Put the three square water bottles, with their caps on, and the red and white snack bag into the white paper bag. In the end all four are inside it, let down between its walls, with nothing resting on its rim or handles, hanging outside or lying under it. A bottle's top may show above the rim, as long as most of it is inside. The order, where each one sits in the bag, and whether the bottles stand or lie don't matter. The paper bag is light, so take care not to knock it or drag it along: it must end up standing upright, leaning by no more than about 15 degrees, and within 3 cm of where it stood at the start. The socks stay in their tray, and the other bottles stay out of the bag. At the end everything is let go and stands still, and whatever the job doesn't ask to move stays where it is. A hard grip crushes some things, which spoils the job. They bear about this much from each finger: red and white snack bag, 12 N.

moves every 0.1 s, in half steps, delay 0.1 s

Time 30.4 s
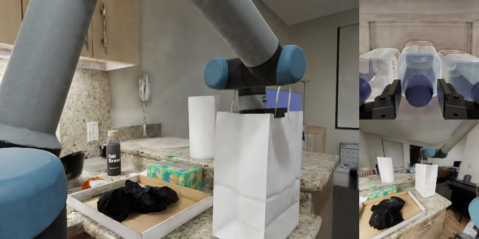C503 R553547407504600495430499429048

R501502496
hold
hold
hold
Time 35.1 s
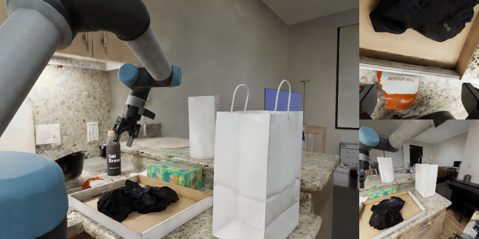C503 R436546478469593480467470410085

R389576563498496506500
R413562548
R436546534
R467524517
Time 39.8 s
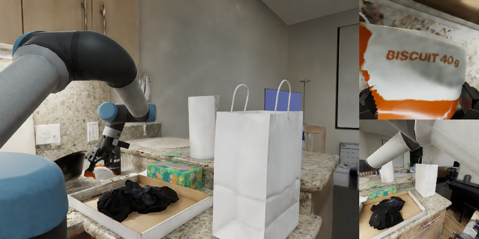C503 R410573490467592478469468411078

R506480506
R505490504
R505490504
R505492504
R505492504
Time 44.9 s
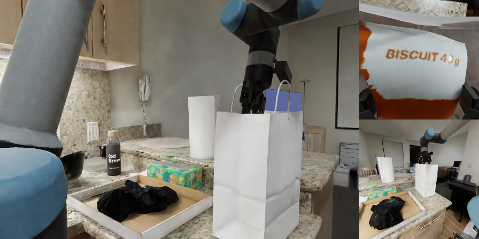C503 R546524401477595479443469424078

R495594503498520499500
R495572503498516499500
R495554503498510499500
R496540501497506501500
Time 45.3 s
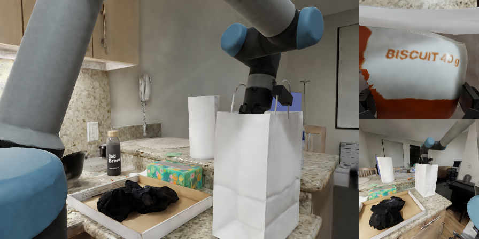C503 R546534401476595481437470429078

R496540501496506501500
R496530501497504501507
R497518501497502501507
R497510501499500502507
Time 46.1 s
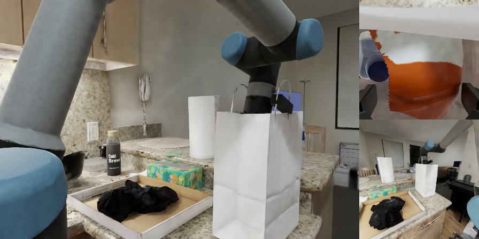C503 R545538401476595480435469431085

R497504501
hold
hold
R504488506
R511476510
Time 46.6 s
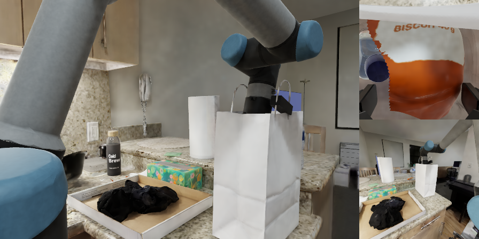C503 R546538402476595480435468431085

R517456514
R516446516
R513424513
R508410509
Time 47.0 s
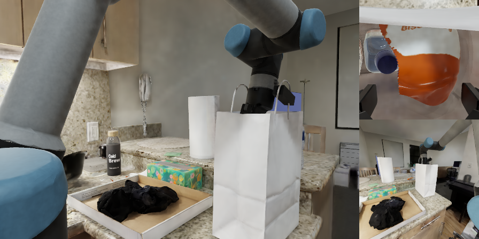C503 R548529404475595480435468431085

R505378504
R501356503
R505340504504500493500
R506340506508502488500
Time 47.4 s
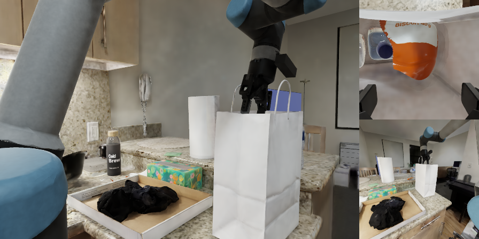C503 R549506405476595480435468431085

R513342511521502473500
R517346514529502463500
R517380512529502463500
R514410509521502473500
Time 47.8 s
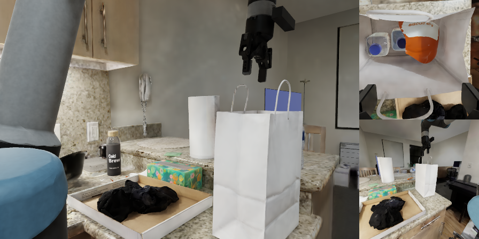C503 R552479407496600496430494429085

R508454502511500487500
R503476499504500495500
R501494498
R501494498
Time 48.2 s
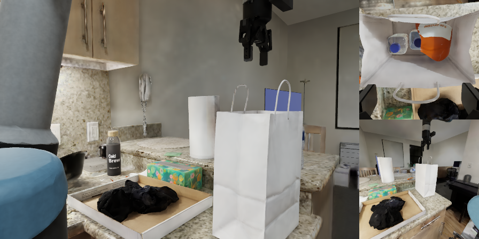C503 R553475408499600499430498429085

R501496498
R501496498
R501496498
R501496498
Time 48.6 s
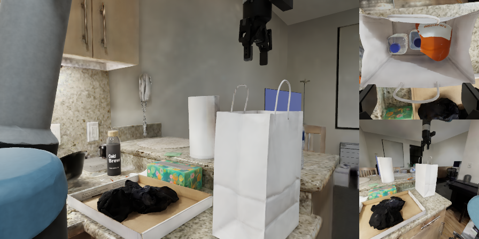C503 R553475408499600499430499429085

hold
hold
hold
hold
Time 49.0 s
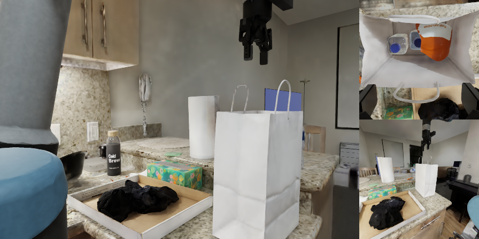C503 R553474408499600499430499429085

hold
hold
hold
hold
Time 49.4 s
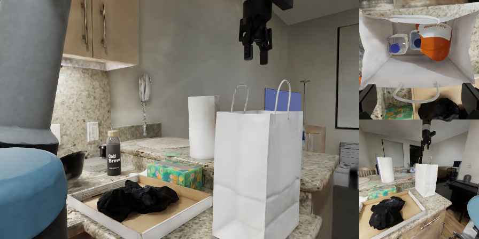C503 R553474408500600499430499429085

done
